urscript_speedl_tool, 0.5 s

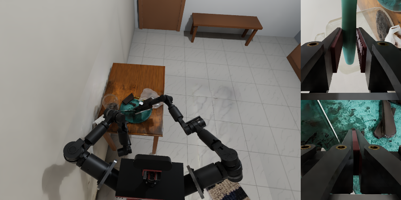R -112 1309 750, -65 75 15, 24 1 97, 0. L -255 1253 680, -34 2 94, -29 95 -13, 18. Camera 1338, 2 84 55, 100 -2 0

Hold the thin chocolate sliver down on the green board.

speedl(in_tool([0.000, 0.000, 0.000, 0.00, 0.00, 0.00]), a=5) # right
rq_move(255) # right
speedl(in_tool([0.004, 0.019, 0.000, 0.00, 0.00, 0.00]), a=5) # left
rq_move(255) # left
